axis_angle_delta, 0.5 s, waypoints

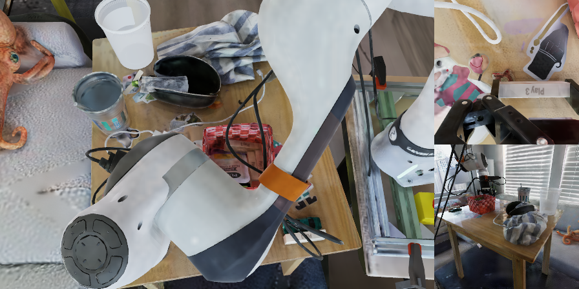R 548 256 13, -7 -33 -94, -98 20 0, 75. Camera 452 415 660, 3 -45 -89, -100 -5 -1

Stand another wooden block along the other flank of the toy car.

position: 0.0 0.0 -0.1; rotation: -0.42 0.65 0.63 0.7; gripper: 3.4
